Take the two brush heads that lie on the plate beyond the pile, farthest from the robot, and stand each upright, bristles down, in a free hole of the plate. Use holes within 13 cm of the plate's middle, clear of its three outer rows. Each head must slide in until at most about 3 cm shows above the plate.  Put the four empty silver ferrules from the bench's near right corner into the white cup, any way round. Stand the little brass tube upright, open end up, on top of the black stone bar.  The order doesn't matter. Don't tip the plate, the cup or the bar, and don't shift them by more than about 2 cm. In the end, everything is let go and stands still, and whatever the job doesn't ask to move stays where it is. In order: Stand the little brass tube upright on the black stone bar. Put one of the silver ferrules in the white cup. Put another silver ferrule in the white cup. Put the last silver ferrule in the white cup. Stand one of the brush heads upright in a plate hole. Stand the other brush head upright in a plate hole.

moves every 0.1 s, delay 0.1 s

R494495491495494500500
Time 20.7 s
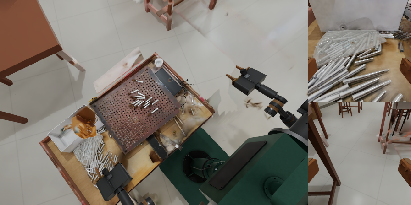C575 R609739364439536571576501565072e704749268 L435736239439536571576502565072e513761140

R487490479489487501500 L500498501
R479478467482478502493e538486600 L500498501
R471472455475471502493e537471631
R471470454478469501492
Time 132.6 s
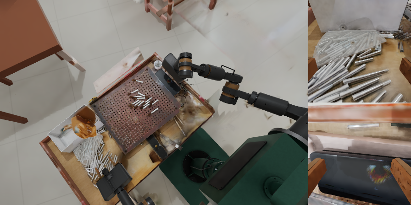C575 R520739357485598515567521428058e596709333 L435736239439536571576502565072e513761140

hold
hold
hold
hold
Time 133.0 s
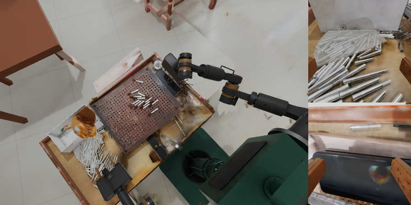C575 R520739358485598516567522429058e596709333 L435736239439536571576502565072e513761140

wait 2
R507502508498500498494
R513505515496500497494
R509509512496500497500
R505514507497500496500
R502514503498501497500
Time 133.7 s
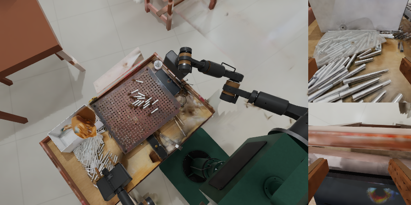C575 R524743362490599510568514428053e597709335 L435736239439536571576502565072e513761140

R500512501498500498500
R500507501
hold
hold
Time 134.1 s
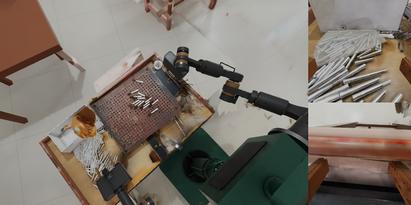C575 R524747362492599507568511427053e596708335 L435736239439536571576502565072e513761140

hold
R500502500
R501503501499500499500
R501502501
R500502500
R500500500
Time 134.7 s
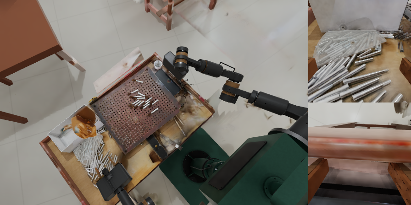C575 R524747362493600506568509427053e596708335 L435736239439536571576502565072e513761140

R500500500
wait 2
R500500500502502498500
R500501500503503497500
R500502500
R500503500
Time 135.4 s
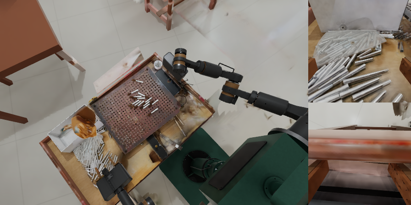C575 R524748362496600509567509426053e595707334 L435736239439536571576502565072e513761140

R500504500
R500504500500501499500
R500503500
R500503500
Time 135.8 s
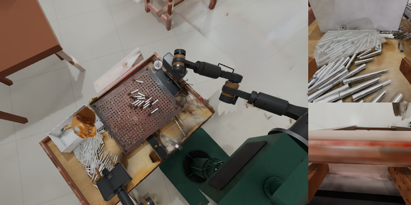C575 R524749362496600509567509426053e595707333 L435736239439536571576502565072e513761140

R500504500499500499500
R500504499
R500500500
R500500500
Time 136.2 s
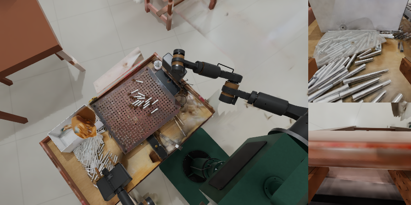C575 R524750362497600508567508426053e594707333 L435736239439536571576502565072e513761140

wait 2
R500500499500499500500
R499499499
hold
R499500499
hold
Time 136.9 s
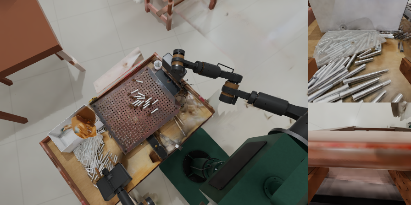C575 R524750362498600508567508426053e594706333 L435736239439536571576502565072e513761140

hold
R501500500
R501500501
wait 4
R500502500
R500503500499499499500
R500503500
R500500500
R500500500
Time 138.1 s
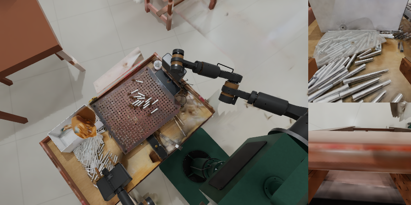C575 R524751362498600508567507426053e594706333 L435736239439536571576502565072e513761140

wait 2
R500500500500501500500
R499500499500502500500
R499502499
R500504500499501499500
R500504500
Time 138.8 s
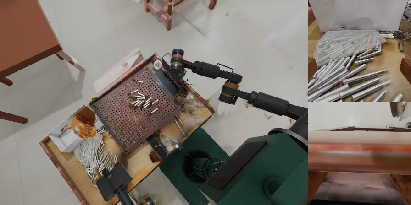C575 R524752362499600508567506426053e594706333 L435736239439536571576502565072e513761140

hold
R500502500
R500503500
R500503500
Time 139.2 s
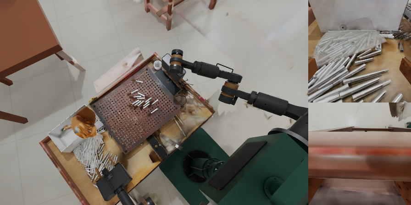C575 R524753362500600507567506426053e593706332 L435736239439536571576502565072e513761140

R500503500
R500503500
R500502500
R500500500
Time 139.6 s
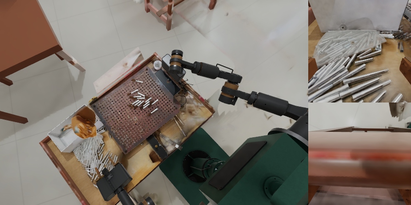C575 R524754362499600507567506426053e594706332 L435736239439536571576502565072e513761140

hold
R500500500
hold
R500499500
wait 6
R500499500
R500499500500500500495
R500499500500500500495
R500499500500500500495
R500500500500500500495
R500500500500500500495
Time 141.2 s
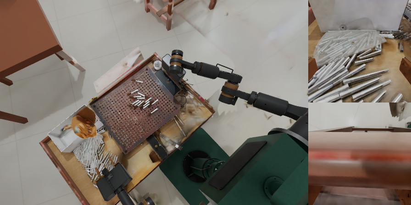C575 R524754362499600507567506426047e594706332 L435736239439536571576502565072e513761140

R500500500500499500495
R500500500500500500495
R500500500500500500495
R500500500500500500495
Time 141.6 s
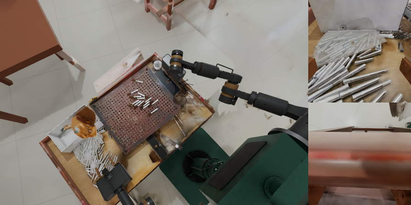C575 R524754362499600507567506426043e594706332 L435736239439536571576502565072e513761140

R500500500500500500495
R500500500500500500508
hold
hold
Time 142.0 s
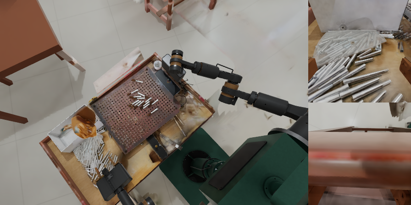C575 R524754362499600507567506426042e594706332 L435736239439536571576502565072e513761140

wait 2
R500495500501500501500
R500491500
R500489500502500502500
R500487500503500502500
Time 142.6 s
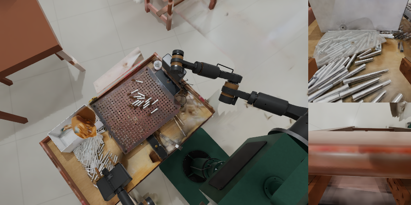C575 R524751362498600508567507426042e594707333 L435736239439536571576502565072e513761140

R500482499503500503500
R500477499504500504500
R500479499504500504500
R500482499503500504500
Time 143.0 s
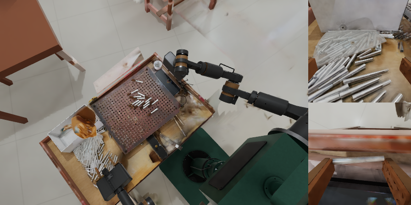C575 R524743362494599514566515427042e595707334 L435736239439536571576502565072e513761140

R500491500
Re498501496
Re497501495
hold
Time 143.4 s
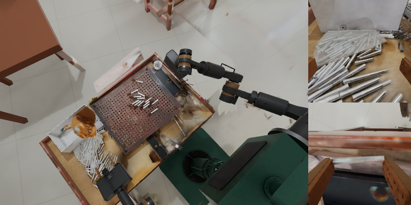C575 R525739362491598517565518427042e596708334 L435736239439536571576502565072e513761140

hold
hold
R499499494499500499500
R498499487
R496498478498500498500
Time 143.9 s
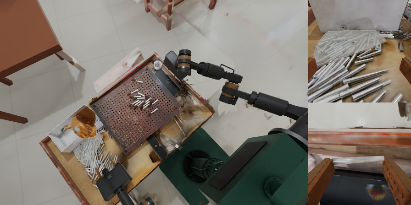C575 R524739360492598515566517427042e595708332 L435736239439536571576502565072e513761140

R495498472496500497500
R496500469496500497500
R498501469497500497500
R499502472497500497500
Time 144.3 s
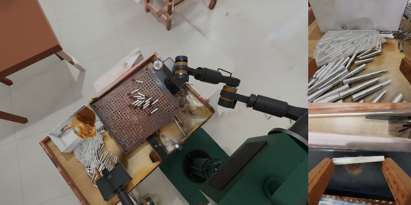C575 R523739348496599511566511426042e591707327 L435736239439536571576502565072e513761140

R500503476497500497500
R500505486
R499507495
R499505498e498504493
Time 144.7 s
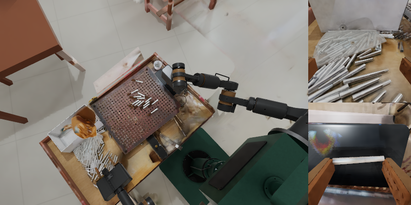C575 R523741340499600507567506426042e589707323 L435736239439536571576502565072e513761140

Re498502494
hold
hold
hold
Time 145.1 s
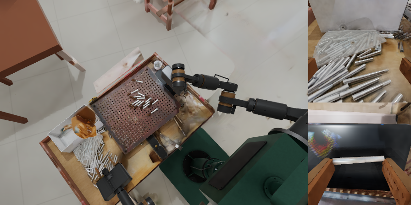C575 R523742340499600508566506425042e589708322 L435736239439536571576502565072e513761140

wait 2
R500501500
R500503500
R500503500
R500503500
R500503500
R500503500
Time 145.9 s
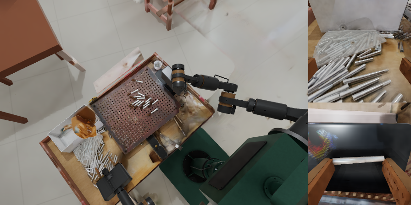C575 R523743340500600507566506425042e589709321 L435736239439536571576502565072e513761140

R500503500
R500500500
R500500500
hold
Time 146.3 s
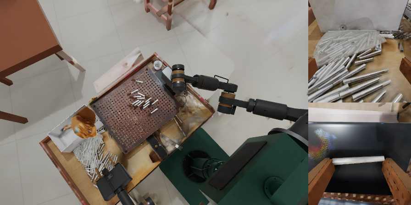C575 R523743340499600507566506425042e589710321 L435736239439536571576502565072e513761140

hold
R500500500500500500514
hold
hold
hold
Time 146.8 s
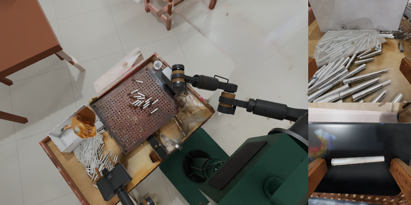C575 R523743340499600507566506425056e589709321 L435736239439536571576502565072e513761140

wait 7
R500490500500502500495
R500481500500504500495
R500487501499522502488
R500495501498540504490
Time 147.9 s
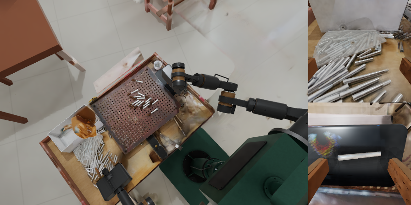C575 R523739340500600507558506419050e588708321 L435736239439536571576502565072e513761140

R500498500498542504487
R500498499498542504489
R501498499498543504486
R501499500498543504489
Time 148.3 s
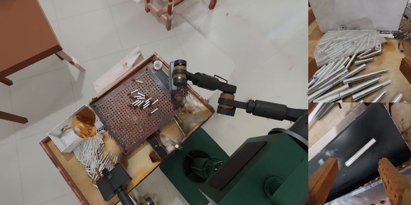C575 R523738341497600505494505400033e587708318 L435736239439536571576502565072e513761140

R500499500498540503487
R500499499498537503490
R500499499499526502493
R500499499499515501500
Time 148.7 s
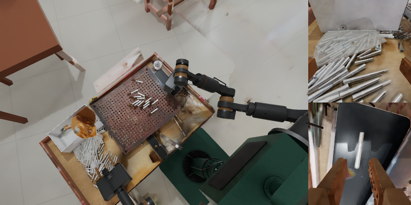C575 R523737341495600505439501421018e586710315 L435736239439536571576502565072e513761140

R500500500500507501500
hold
hold
hold
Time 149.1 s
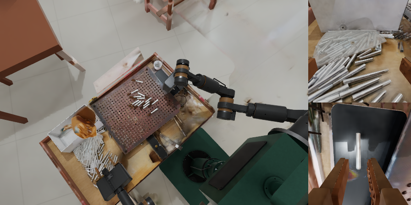C575 R523737341495600505431500427016e586710314 L435736239439536571576502565072e513761140

hold
R500508500497500497500
R501516500494500494500
R501515500497500496500
R500512501
R501508500
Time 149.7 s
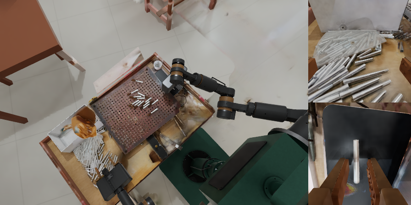C575 R523743340500600500432500427016e586709315 L435736239439536571576502565072e513761140

R501502500
hold
hold
R500500500500500500485
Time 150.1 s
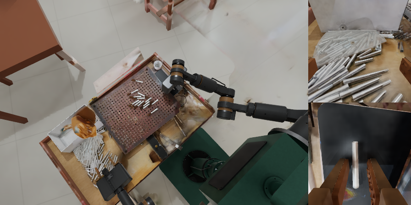C575 R523744340500600500432500427016e586710314 L435736239439536571576502565072e513761140

R500501500500500500485
R500501500499500500494
hold
hold
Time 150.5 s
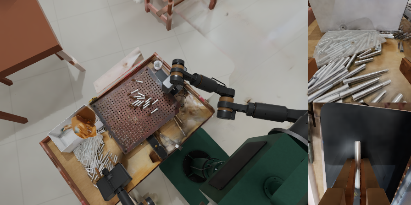C575 R524744340500600500432500427003e586710314 L435736239439536571576502565072e513761140

hold
R497490504503498506506
R495479508506497512500
R489480519511492520500
R483483528515487527500
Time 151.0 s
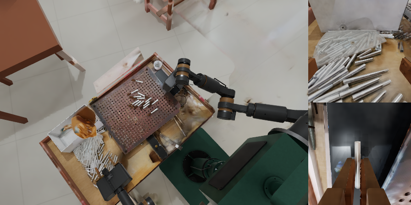C575 R521738343486599507436496424004e589714315 L435736239439536571576502565072e513761140

R481488536517488528500
R478490543518489528500
R478496546517490524500
R478501549516493521500
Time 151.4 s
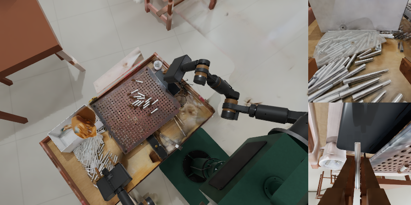C575 R511732360443578525454495411004e601729318 L435736239439536571576502565072e513761140

R485503535510496514500
R493504521506498507500
R496501510503499504500
hold
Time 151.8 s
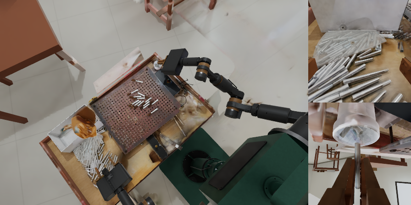C575 R505732374428561532460500408004e610736320 L435736239439536571576502565072e513761140

hold
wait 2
R497502496502500504500
R494504493504500509500
R497511494502500505500
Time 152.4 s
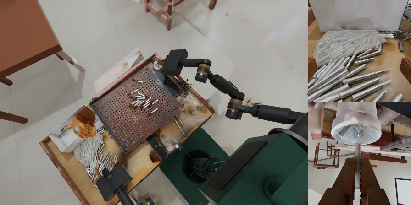C575 R504733373425557533460500408004e611738319 L435736239439536571576502565072e513761140

R500515497
R500508499
hold
hold
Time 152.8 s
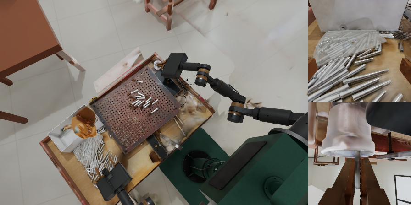C575 R503737372423555534460500408004e614742315 L435736239439536571576502565072e513761140

hold
R500499499
R500499497
R500500498
hold
R500500500500500500514
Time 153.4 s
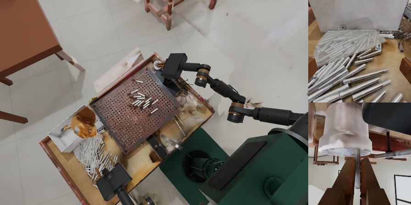C575 R503736372423554534460500408004e614742315 L435736239439536571576502565072e513761140

R500500500500500500507
hold
hold
hold
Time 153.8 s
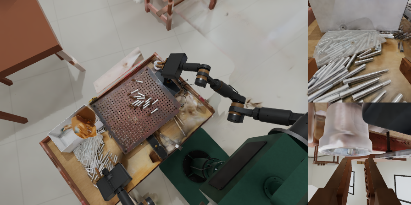C575 R503736372423554534460500408011e614742315 L435736239439536571576502565072e513761140

hold
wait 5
R505492497501498498500
R509484495502497496500
R511487492505490486500
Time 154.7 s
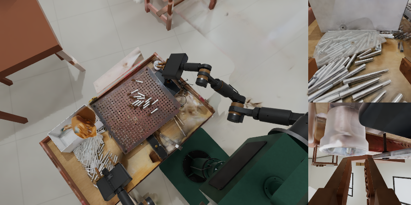C575 R505735370424556533462502408011e613740317 L435736239439536571576502565072e513761140

R514495490507483476500
R515494491507482474500
R516496490508481473500
R516498489508481473489
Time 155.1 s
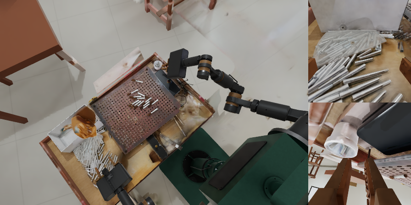C575 R511733365441578521490520402011e607729327 L435736239439536571576502565072e513761140

R516500489508481473489
R517505489505478476500
R519510486501475478500
R519514487500476479500
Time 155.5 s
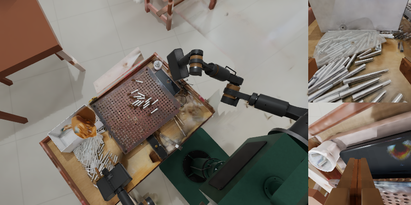C575 R519735359470594514533524409000e600715333 L435736239439536571576502565072e513761140

R518516489500477480500
R512518492499485487500
R505519495500493494500
R502517497500496497500
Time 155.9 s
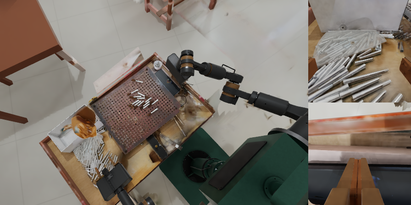C575 R526742355491599508562512422000e597710334 L435736239439536571576502565072e513761140

R500515499
R500508500e499506493
R501502499e498504494
hold
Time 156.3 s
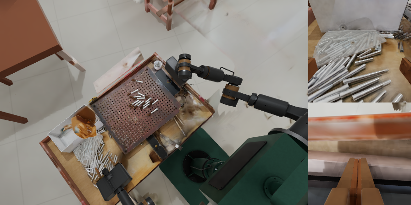C575 R526747355493599508564511424000e597713332 L435736239439536571576502565072e513761140

hold
hold
R500502500
R500503500
R500503500
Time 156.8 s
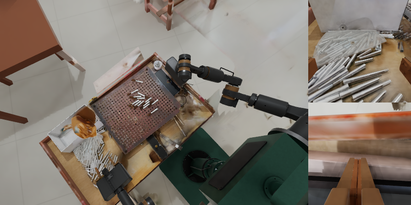C575 R526748354493599508564511424000e597713332 L435736239439536571576502565072e513761140

R500503500
R500503500
R500503500
R500500500
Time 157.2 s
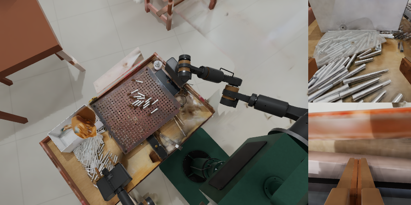C575 R526748354493599508564511424000e597714331 L435736239439536571576502565072e513761140

R500500500
R500500500
R501499500
R501498500
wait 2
R500500500
R500501500
R501501500
R502501501
R503501502
R503501502
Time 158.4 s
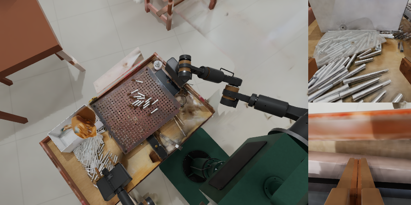C575 R526748354492599508564511424000e598714331 L435736239439536571576502565072e513761140

R503501502
R503501503
R502501502e498503495
Re498503494
